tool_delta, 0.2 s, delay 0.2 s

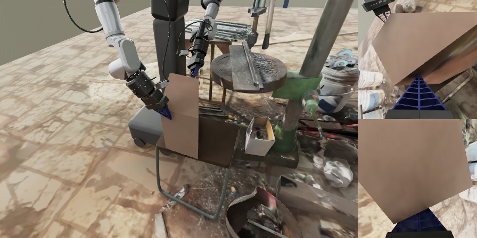R -69 528 644, 53 85 3, 75 -45 -49, 0. L 40 505 928, -33 61 -72, -45 56 69, 0. Camera 498, -4 64 77, 100 6 0

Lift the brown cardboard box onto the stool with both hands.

R526494515500508501500 L525484510505506502500
